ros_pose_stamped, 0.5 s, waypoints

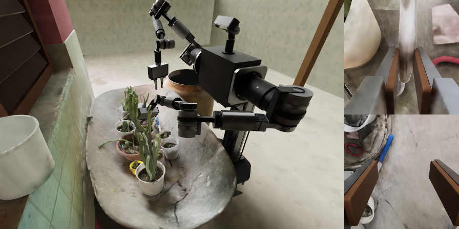R 335 -276 260, 1 0 -100, -94 -35 -1, 42. L 505 -191 51, 32 -46 -83, -95 -20 -26, 10. Camera 630 815 791, -28 -78 -56, -94 34 0
right_pose: {position: {x: 0.3353, y: -0.2760, z: 0.2605}, orientation: {x: -0.821, y: 0.571, z: -0.004, w: 0.001}}
right_gripper: {position: 0.0417}
left_pose: {position: {x: 0.5052, y: -0.1909, z: 0.0508}, orientation: {x: 0.719, y: -0.629, z: 0.286, w: 0.072}}
left_gripper: {position: 0.0103}

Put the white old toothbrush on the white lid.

right_pose: {position: {x: 0.3354, y: -0.2761, z: 0.2605}, orientation: {x: -0.821, y: 0.571, z: -0.004, w: 0.001}}
right_gripper: {position: 0.0406}
left_pose: {position: {x: 0.5099, y: -0.1982, z: 0.0259}, orientation: {x: 0.719, y: -0.629, z: 0.285, w: 0.072}}
left_gripper: {position: 0.0000}
